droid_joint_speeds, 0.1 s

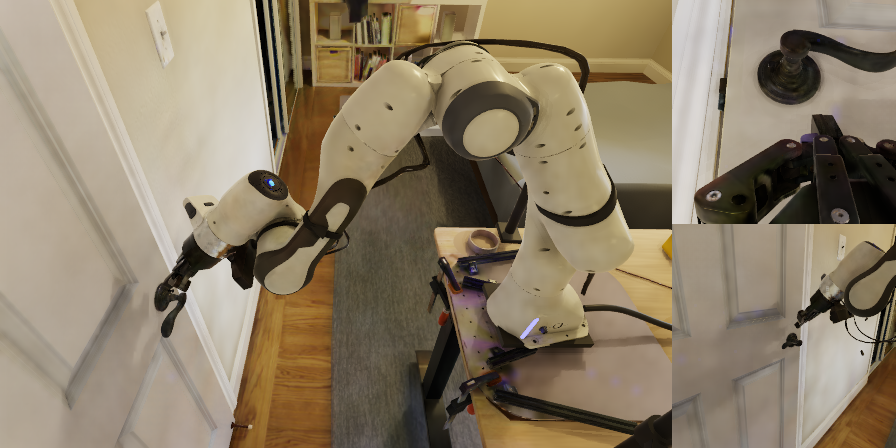R joints 0 33 1 -111 -5 188 5, 781 23 200, 70 2 -71, -1 100 2, 2. Camera 434 540 859, 0 -72 -69, -100 0 0

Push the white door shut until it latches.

[0.02, 0.00, -0.02, -0.01, 0.01, 0.03, 0.01, 0.98]
